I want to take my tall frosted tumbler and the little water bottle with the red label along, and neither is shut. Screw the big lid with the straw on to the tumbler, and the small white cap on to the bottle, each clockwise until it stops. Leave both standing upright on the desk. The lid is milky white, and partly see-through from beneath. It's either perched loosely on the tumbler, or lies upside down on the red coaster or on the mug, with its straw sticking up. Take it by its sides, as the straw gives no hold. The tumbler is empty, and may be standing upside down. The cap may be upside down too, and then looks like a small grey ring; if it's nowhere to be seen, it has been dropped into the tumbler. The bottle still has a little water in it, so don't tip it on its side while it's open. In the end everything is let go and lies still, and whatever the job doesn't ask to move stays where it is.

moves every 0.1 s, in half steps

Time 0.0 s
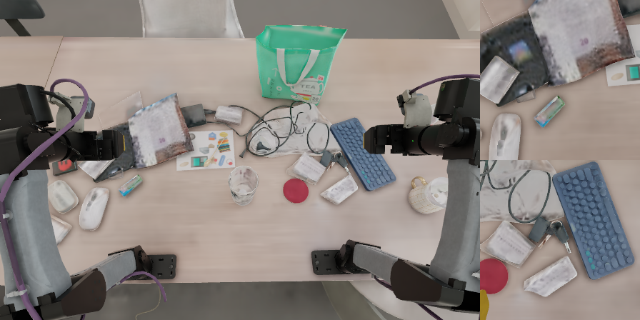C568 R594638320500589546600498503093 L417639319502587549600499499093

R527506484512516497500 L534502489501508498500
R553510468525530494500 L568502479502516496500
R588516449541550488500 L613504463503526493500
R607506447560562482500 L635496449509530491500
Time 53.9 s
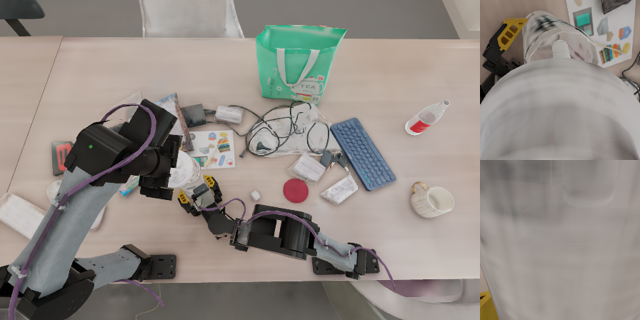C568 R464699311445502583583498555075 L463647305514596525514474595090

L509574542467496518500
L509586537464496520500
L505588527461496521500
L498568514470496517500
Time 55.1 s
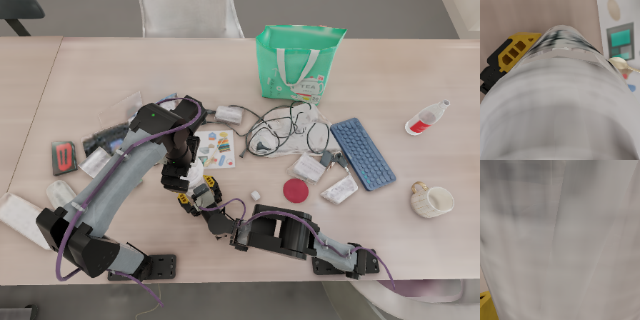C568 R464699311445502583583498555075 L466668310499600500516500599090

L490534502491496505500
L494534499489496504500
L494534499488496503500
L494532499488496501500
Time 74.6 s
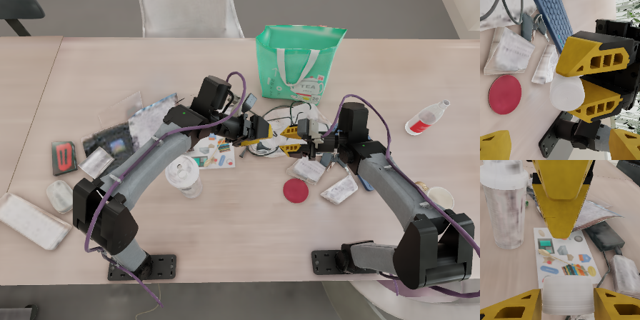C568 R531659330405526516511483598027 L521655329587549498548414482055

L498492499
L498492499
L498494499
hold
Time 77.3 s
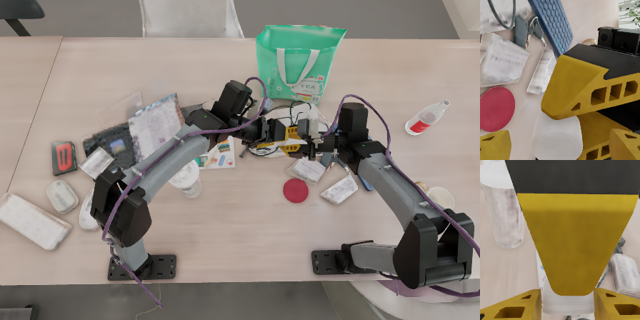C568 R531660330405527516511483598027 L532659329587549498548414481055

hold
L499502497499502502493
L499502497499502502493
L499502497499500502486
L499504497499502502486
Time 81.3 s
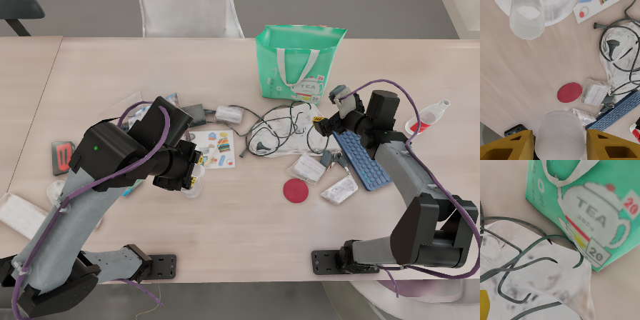C568 R572670363458553574578479559092 L477640301531593521530469590027

R664464606532598493500 L457498520514480518490
R667456588538598494500 L462496520515482516490
R671450574542598496500 L464496520515484516490
R670442556546598495500 L466496520516486514490
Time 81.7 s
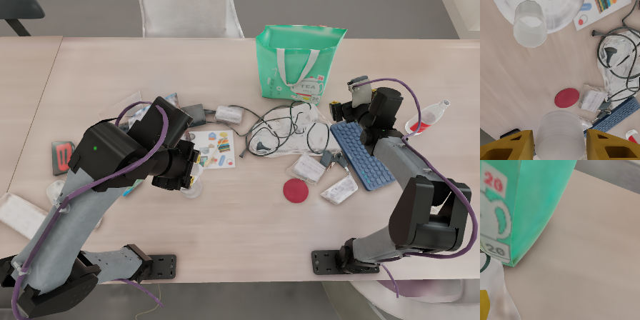C568 R596672376502547588595471514092 L476640302528593523526469591027

R672440539550598497500 L470496517514488513490
R670436520554598499500 L475496515513490510490
R666436504555598500500 L481500511509494509490
R661440483558598499500 L489504508504496506490
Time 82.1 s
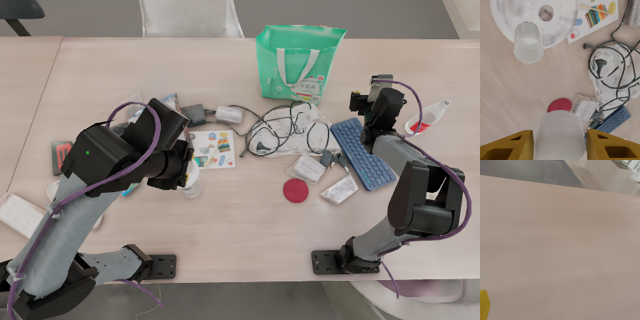C568 R617672379542533585590470468092 L473638303524593529524465591027

R654444469560598500500 L496506505
R645452451564596499500 L497508501
R638460437566596500500 L500508500
R623480428562592500500 L500508500
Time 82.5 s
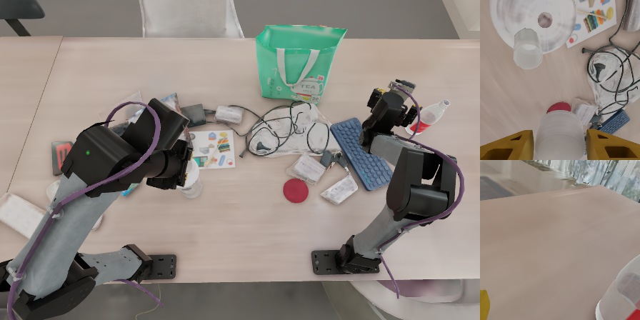C568 R637673374575518564567479429092 L472639303522593530523465591027

R610498422557586501500 L500506500
R584506434547568500500
R563510446536554499500
R539492463529536498500
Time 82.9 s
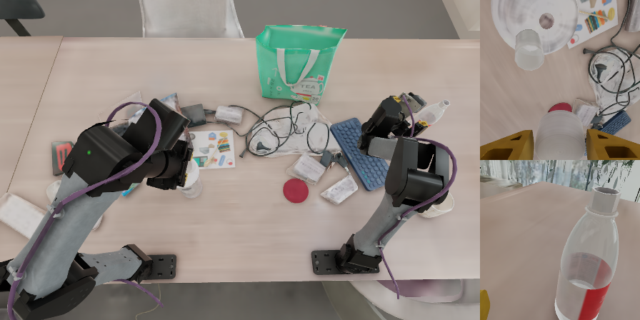C568 R647680366590512543544488411092 L472639303522593530524465591027

R525478479526524497500
R517472488521516497500
R515474492517512497500
R512480493514510498500
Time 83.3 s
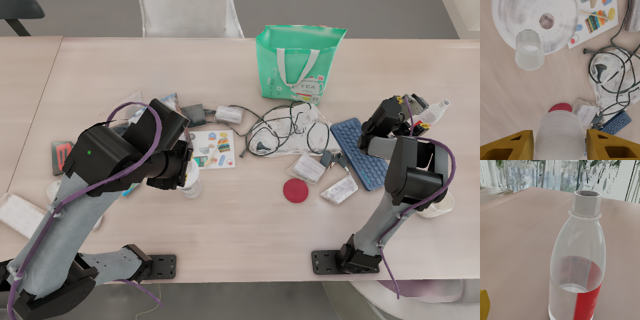C568 R649679364592509537538493408092 L472639303522593530524465591027

R512482493512508497500
R510486494510506498500
R507492494507504499500
R503498499
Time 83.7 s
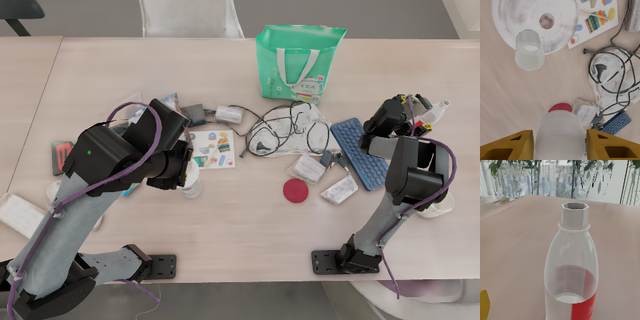C568 R650677363594506534535498406092 L472639303522593530524465591027

hold
hold
hold
hold
R512518503
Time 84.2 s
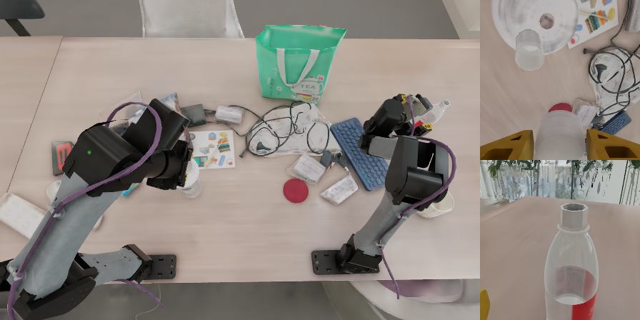C568 R651677364594506534534498406092 L472639303522593530524465591027

R526534506
R544556510
R555566515
R548550520
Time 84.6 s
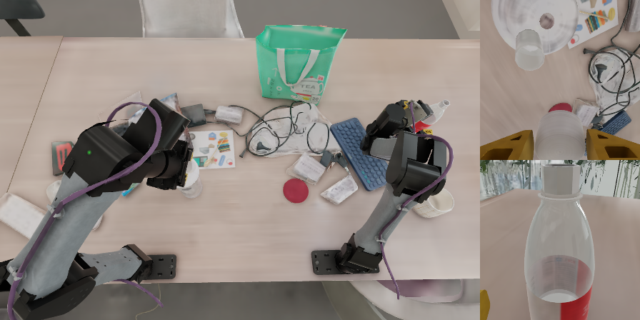C568 R657685363595507530531497405092 L472639303522593530524465591027

R537530524501492498500
R529512527504490497500
R528506529504490497500
R527512526501490498500
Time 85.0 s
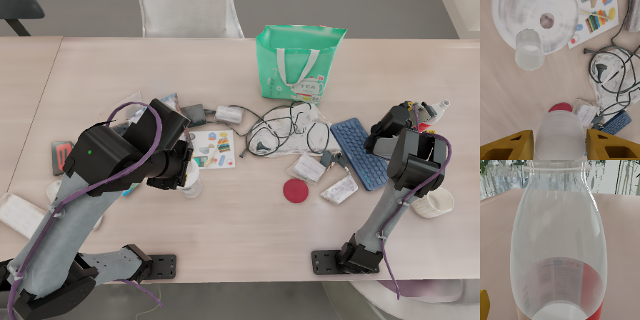C568 R665690365595506530530499405092 L472639303522593530524466591027

R526518524496492498500
R516514518496492500500
R504508515496490500500
R496504514496490500500
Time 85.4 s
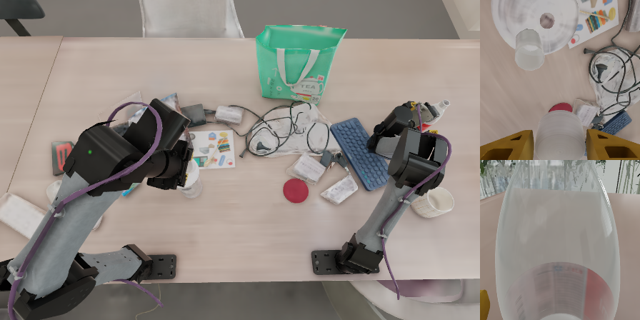C568 R668692367595506530530500405092 L472639303522593530524466591027

R494502513496490500500
R495502511496492500500
R495502511496492500500
R497502507496494500500
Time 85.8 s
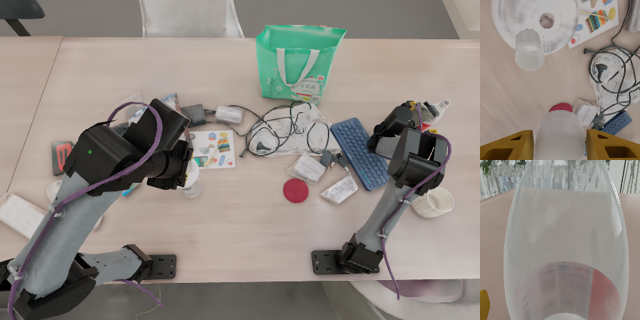C568 R668692367594506532533499405092 L472639303522593530524466591027

R497502505496496500500
hold
hold
hold
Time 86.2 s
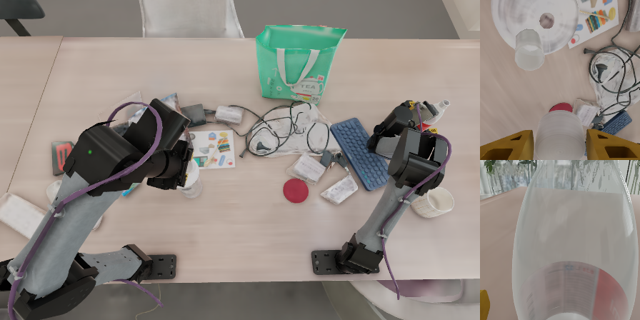C568 R667692368594506534534498406092 L472639303522593530524466591027

R498502499498500499492
R499502497498500499492
R499502497500500500484
R498502499500500500484
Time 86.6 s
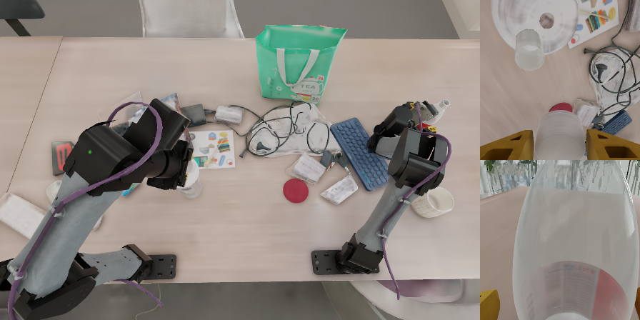C568 R667692368594506534534498406075 L472639303522593530524466591027

R498502499500500500484
R498502499500500500484
R499502497500500500484
R501502498500500500484
